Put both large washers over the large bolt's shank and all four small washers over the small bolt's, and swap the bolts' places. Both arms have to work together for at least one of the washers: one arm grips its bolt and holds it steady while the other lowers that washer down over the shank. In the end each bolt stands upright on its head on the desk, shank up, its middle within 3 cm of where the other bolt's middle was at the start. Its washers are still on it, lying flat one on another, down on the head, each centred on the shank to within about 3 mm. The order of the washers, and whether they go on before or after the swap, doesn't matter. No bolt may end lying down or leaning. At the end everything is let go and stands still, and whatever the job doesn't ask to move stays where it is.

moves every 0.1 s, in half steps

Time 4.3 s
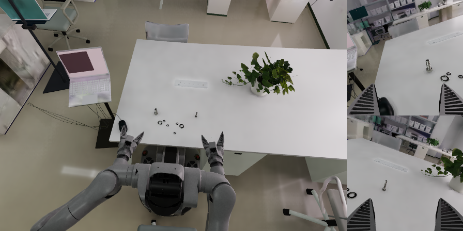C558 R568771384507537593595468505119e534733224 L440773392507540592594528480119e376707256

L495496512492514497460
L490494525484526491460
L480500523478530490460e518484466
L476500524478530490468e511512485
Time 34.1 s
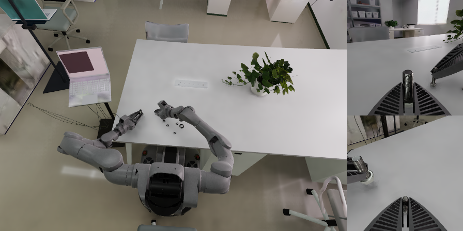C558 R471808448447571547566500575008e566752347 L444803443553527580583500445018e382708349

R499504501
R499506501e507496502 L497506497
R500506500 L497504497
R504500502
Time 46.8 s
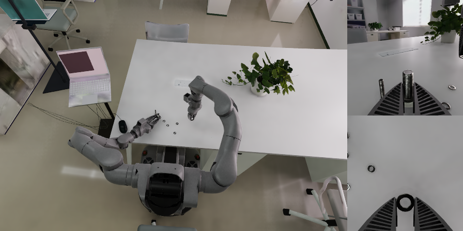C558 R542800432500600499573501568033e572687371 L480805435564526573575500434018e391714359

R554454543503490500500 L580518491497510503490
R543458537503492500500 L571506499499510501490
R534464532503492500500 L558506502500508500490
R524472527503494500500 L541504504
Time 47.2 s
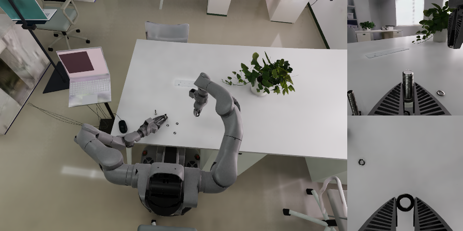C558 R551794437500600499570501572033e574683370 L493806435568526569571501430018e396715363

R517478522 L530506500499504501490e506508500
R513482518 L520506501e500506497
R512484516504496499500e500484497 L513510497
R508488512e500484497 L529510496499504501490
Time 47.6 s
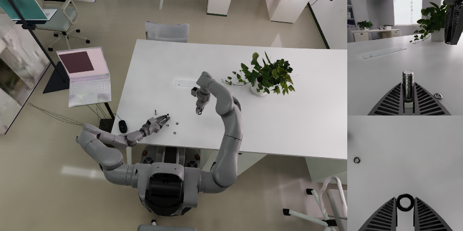C558 R554792439500600500569500573033e574682370 L497807436569526568570501429018e398716364

R497490508 L548504503500506500490
R495494507 L562506507500508500490
R497494505 L572508506499508501490
R497494505 L575508506499510501490
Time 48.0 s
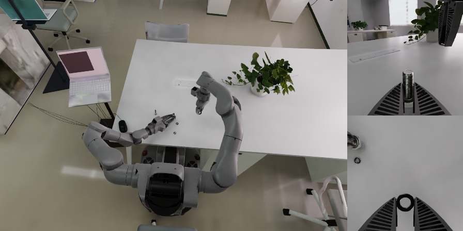C558 R554792439500600500568500573033e574681370 L509807438572526564567501425018e404718368

R498494504 L575506506500510500490e529516512
R498496504 L572506506500508500490e529520509
R499498501 L568516498497508503490
R499498501 L569514500497510503490
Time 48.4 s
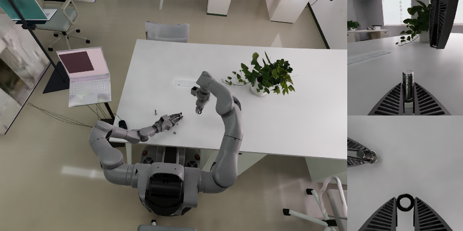C558 R554792440500600501568499573033e574681370 L523807440575526560562501422018e411720370

L570506507500508500490
L568506507500508500490
L569508503499508501490
L568506504499508501490e532518503
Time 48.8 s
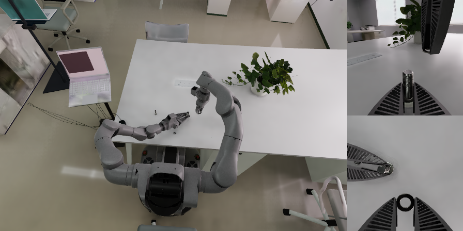C558 R554792440500600501568499573033e574681370 L536806442578526557558501419018e420722373

L568506504500508500490e533522501
L558518499499508501490
L560518498499508501490
L548510503499506501490
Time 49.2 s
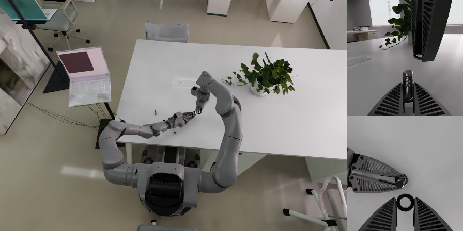C558 R554791440500600501568499573033e574681370 L548808443581526553554501416018e427725373

L535514501
L520518498
L511522498
L506520498
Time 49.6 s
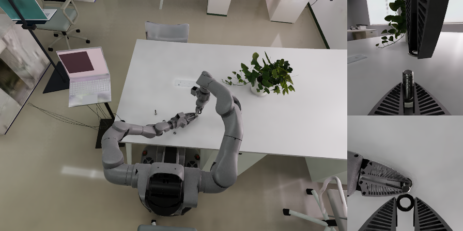C558 R554791440500600501568499573033e574681370 L551811444581527552553501415018e431727373

L501512499
L501504499
L500504497
L500504497
L500504497
L499504499
L499504499
hold
R494510508
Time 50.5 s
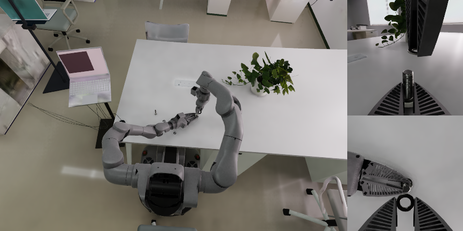C558 R553791440500600501568499573032e574681370 L552811444581526552553500416018e432728373

R485520516
R485530513
R488534508
R496530504
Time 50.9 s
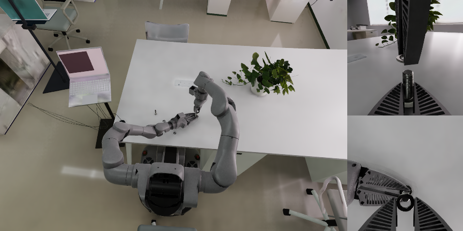C558 R551795443500600501568499573032e570686372 L552811444581526552553500415018e432728373

R500526500
R503520497
R503518497
R503512497
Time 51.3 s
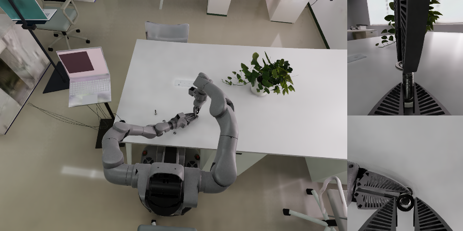C558 R550797444499600501568500573032e569688372 L552811444581526552553500415018e432728373

R503508497
R503506497
R503506497
R503506497
R503506497
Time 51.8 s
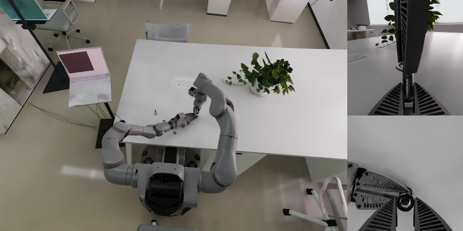C558 R550798444500600501568499573032e569688372 L552811444581526552553500415018e432728373

R501504499
hold
hold
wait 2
R500504500
